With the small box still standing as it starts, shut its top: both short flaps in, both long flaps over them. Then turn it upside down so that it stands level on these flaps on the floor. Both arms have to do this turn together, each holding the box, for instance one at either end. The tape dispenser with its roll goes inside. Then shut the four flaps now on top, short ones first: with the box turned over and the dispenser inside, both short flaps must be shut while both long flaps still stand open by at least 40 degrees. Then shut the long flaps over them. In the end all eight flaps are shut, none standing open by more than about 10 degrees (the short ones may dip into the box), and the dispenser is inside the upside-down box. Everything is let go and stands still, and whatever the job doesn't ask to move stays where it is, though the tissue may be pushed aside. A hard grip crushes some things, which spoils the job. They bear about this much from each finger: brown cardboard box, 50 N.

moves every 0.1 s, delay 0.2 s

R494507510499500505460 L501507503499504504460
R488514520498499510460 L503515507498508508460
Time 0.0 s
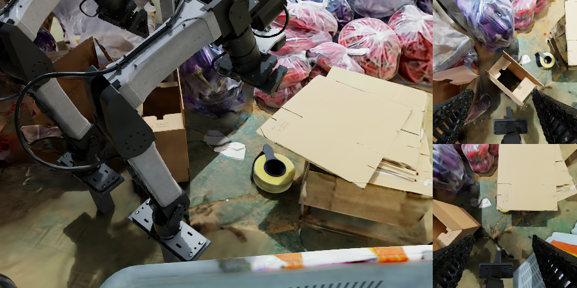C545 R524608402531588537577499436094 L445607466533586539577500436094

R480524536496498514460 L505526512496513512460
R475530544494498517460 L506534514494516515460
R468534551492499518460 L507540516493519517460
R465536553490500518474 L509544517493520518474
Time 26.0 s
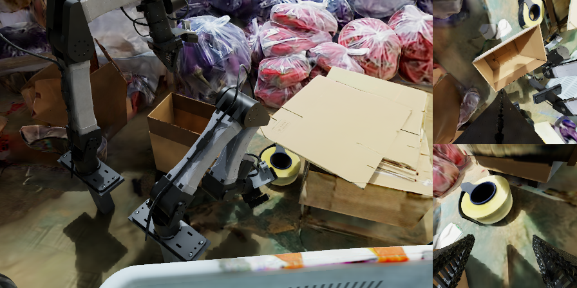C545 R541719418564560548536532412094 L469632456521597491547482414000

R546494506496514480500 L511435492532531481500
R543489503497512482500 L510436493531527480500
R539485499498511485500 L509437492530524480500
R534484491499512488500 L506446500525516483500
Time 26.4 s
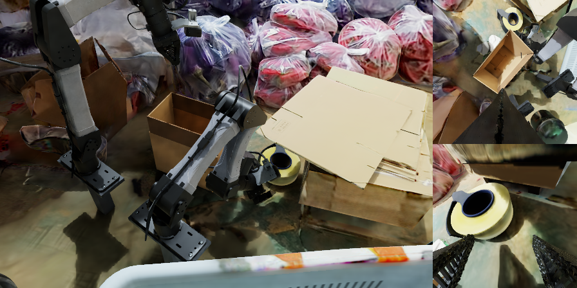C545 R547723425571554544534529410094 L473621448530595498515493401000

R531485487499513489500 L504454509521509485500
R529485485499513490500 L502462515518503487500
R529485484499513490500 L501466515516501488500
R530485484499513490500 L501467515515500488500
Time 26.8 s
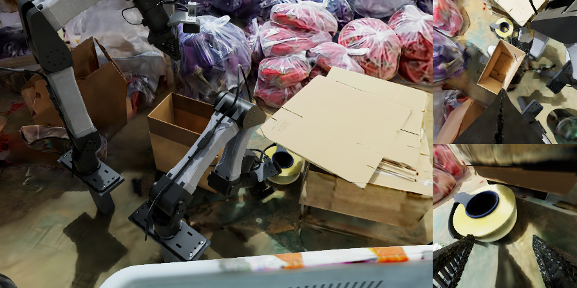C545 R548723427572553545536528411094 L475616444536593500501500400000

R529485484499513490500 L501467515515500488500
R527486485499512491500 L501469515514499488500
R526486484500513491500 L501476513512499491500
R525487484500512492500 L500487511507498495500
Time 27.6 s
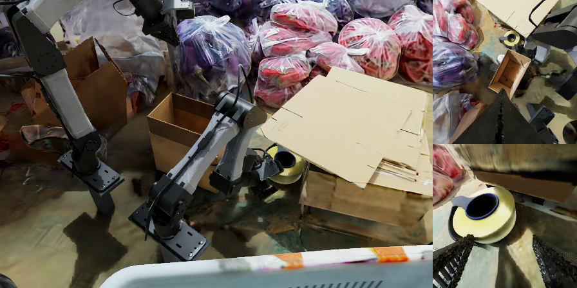C545 R551722427574551543535525410094 L475607447546588513501514401000

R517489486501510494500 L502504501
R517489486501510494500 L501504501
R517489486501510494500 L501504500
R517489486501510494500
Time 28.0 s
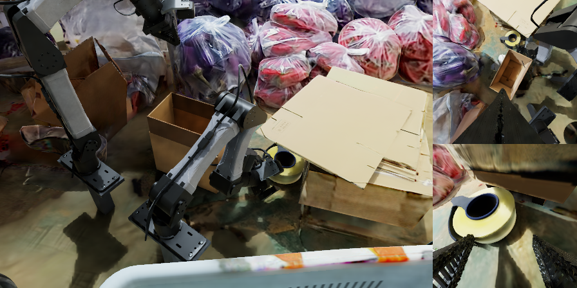C545 R551722427574551543535525410094 L475608448546588513501514401000

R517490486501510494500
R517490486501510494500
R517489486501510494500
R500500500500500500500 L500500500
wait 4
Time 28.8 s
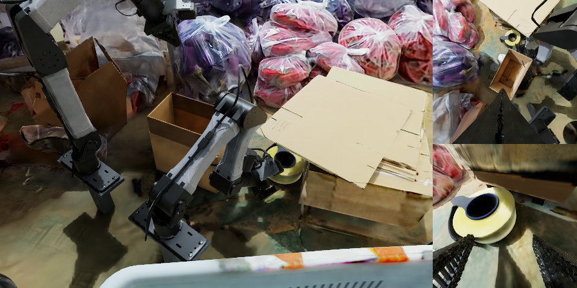C545 R551722427575551544535525410094 L476608448545588512501513401000

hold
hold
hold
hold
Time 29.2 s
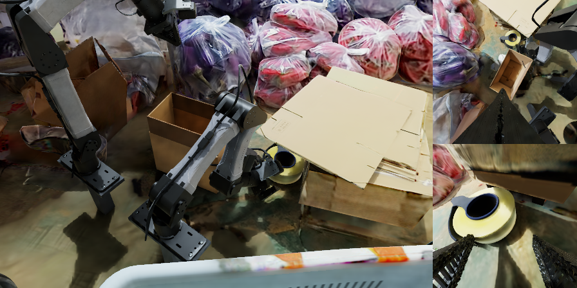C545 R551722427575551544535525410094 L476608448546588513501514401000

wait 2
R501496499
R500492498499501501500
R502487497501504502500
R505483496504507503500
R511483496509514504500
R518484496515520505500
R525488498520526505500
R533490500522531504500
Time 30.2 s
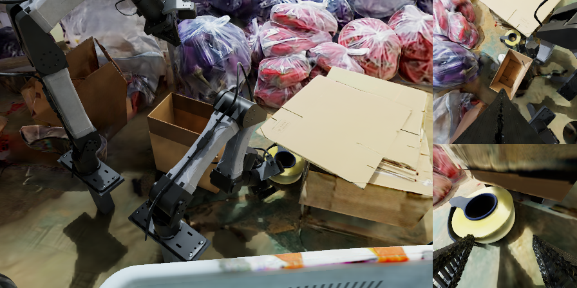C545 R550722427573554542528532409094 L475608448545588512501513401000

R539490502521531501500
R546491504518531499500
R500500500500500500500
R500500500500500500500
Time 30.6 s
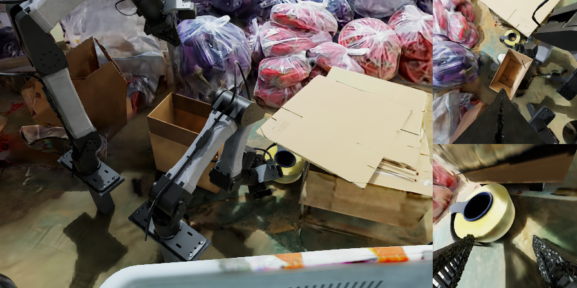C545 R549723428572555541518542411094 L475608448545588512501513401000

R500496495
R498495497
R498495497
R499495497
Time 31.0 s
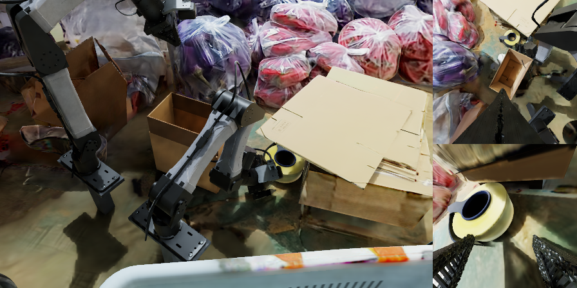C545 R549724428572556541518542411094 L475608448545588512501513401000

R499495497
R499495497
R499495497
R498496500
R496495505
R496495508502497500500
R496495509502497500500
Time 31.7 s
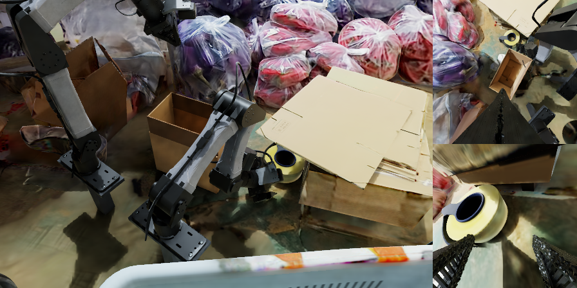C545 R549724425574556537515540410094 L475608448545588512501513401000

R498495508502497500500
R499495508502498500500
R498496507502498500500
R498497506
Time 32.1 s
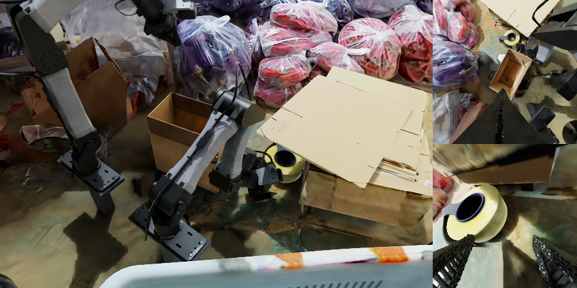C545 R550724425574556538515540410094 L475608448545588512501513401000

R497500504
R498501502
hold
hold
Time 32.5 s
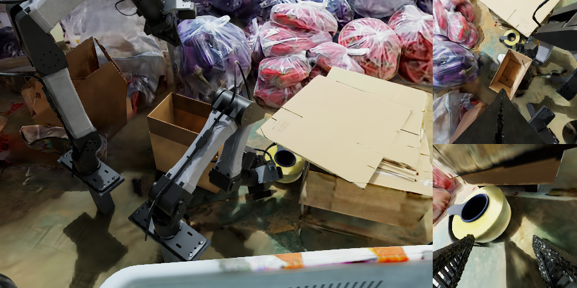C545 R549723426573555539517542411094 L475608448545588512501513401000

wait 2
R498497496501501499500
R496493493503502498500
R493487489503504498500
R494483489504506497500
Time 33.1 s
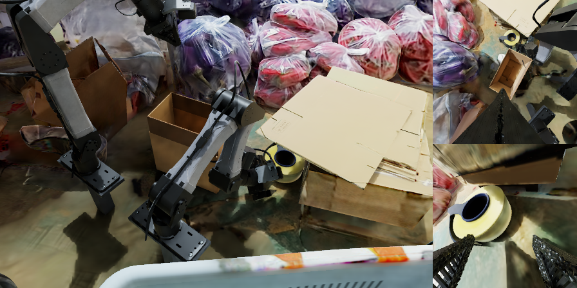C545 R548722425573555540517542411094 L475608448545588512501513401000

R499478492504508496500
R505476495505509495500
R511480498505510495500
R514487500504510495500
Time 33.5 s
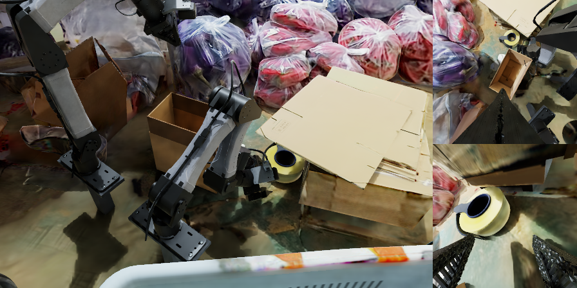C545 R545718424575553540515545412094 L475608448545588512501513401000

R520495502503509496500
R527499506504509496500
R532504507503508496500
R532512504501508498500
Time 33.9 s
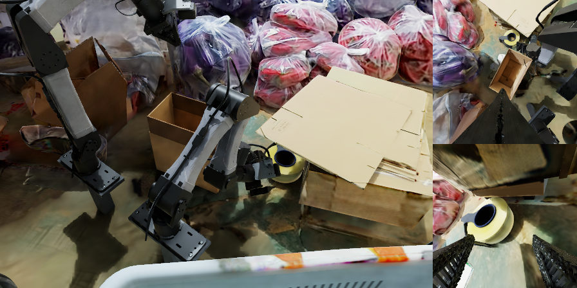C545 R550713427580546539513550414094 L475608448545588512501513401000

R528522495498509500500
R522531488496508502500
R513533485494507504500
R509531485494506504500
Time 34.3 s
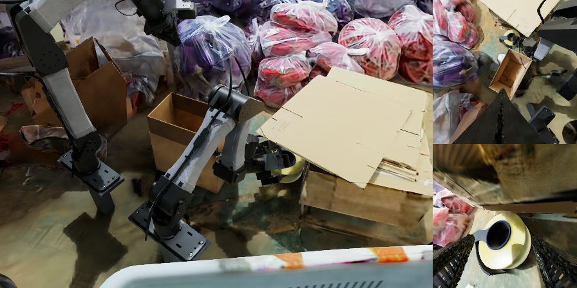C545 R559710433584538539513556418094 L475608448545588512501513401000

R506526486494505504500
R505524485494505504500
R503525483494505504500
R502524483494505504500
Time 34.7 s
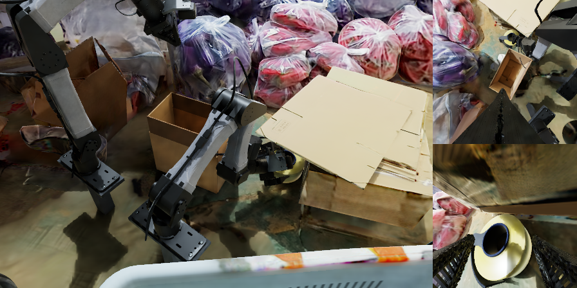C545 R561711434584538539513556418094 L475608448545588512501513401000

R502524484494505504500
R502524484494505504500
R501521486494504504500
R501513490496503503500
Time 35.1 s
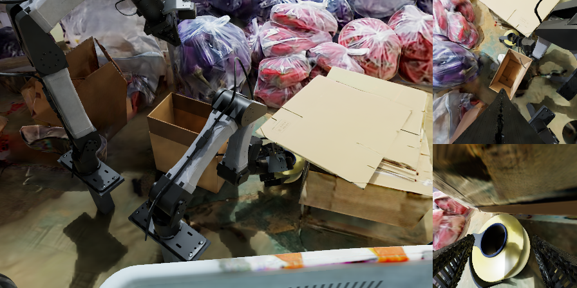C545 R561714432584540536511554417094 L475608448545588512501513401000

R501505496
hold
hold
hold
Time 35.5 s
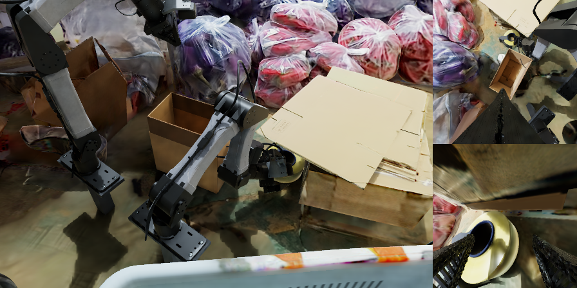C545 R561717430584543533507551414094 L475608448545588512501513401000

hold
R500512496495501504500
R501524491489503508500
R500528488484506512500
R498529486481508515500
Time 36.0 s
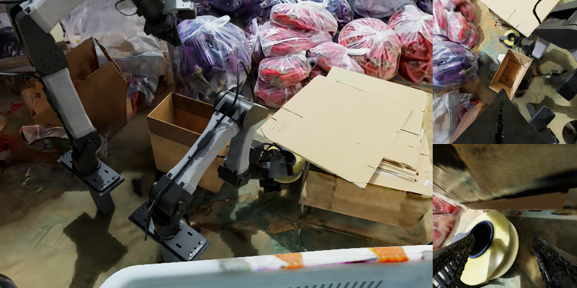C545 R562719429583546531505549413094 L475608448545588512501513401000

R496522488481509515500
R495516490480508515500
R493512493482505514500
R493507497485503511500
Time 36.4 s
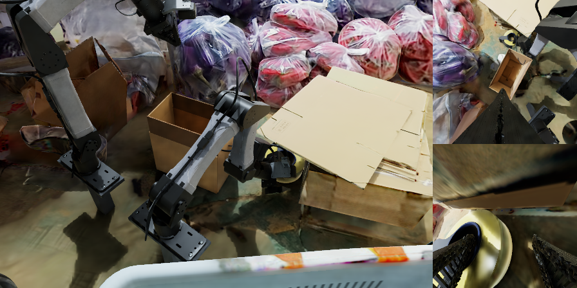C545 R565724429581555518493541409094 L475608448545588512501513401000

R489505493489500508500
R485503489491499506500
R480503482493499505500
R475503475493499505500
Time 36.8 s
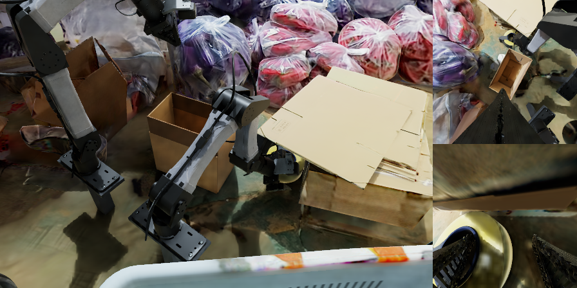C545 R566724429579560512488536407094 L475608448545588512501513401000

R470504468493499507500
R467506464493499508500
R464507462493499511500
R461509461494500513500
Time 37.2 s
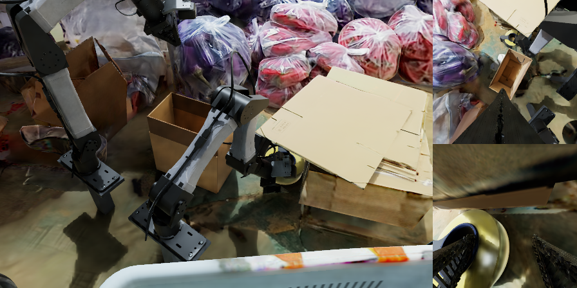C545 R561723423578561512486536408095 L475608448545588512501513401000

R457513456493501518500
R453516451492503522500
R449518447491504527500
R444521442489506532500
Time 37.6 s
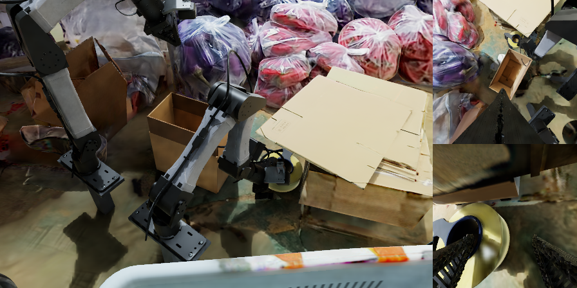C545 R553722416573567512481537409095 L475608448545588512501513401000

R440522439488507537500
R440519444490508539500
R436519445490509543500
R433518446490509545500
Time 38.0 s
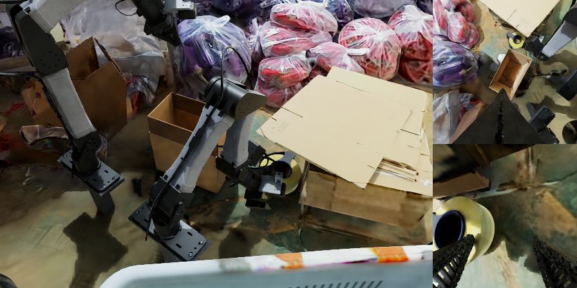C545 R546723406559580508469531410095 L475608448545588512501513401000

R439512454493510544500
R453500471498510538500
R473494486502509528500
R485492493504508521500
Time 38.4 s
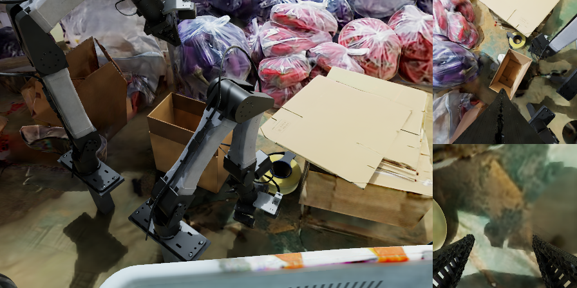C545 R531729391523597494451507413095 L475608448545588512501513401000

R487492497503505515500
R487492499502503511500
R487492501501501508500
R488492502501500506500
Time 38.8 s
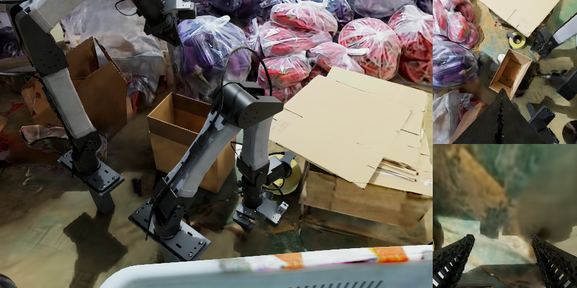C545 R531729388510599495444502417095 L475608448545588512501513401000

R491492502502500504500
R492492503502500504500
R494492503502500503500
R495494501
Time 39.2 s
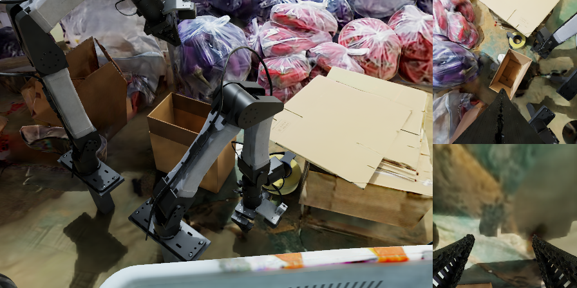C545 R529729389507600496443500418095 L475608448545588512501513401000

R495498500
R496500498
R497501498
R497501498
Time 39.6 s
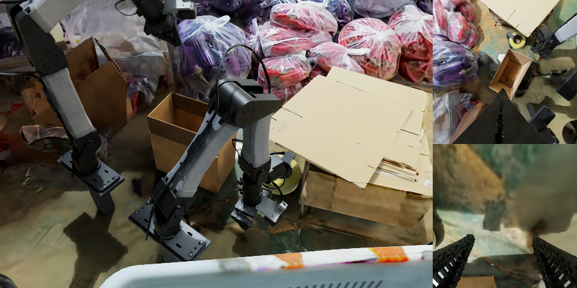C545 R529727389505600497443501418095 L475608448545588512501513401000

R498501498
hold
hold
hold
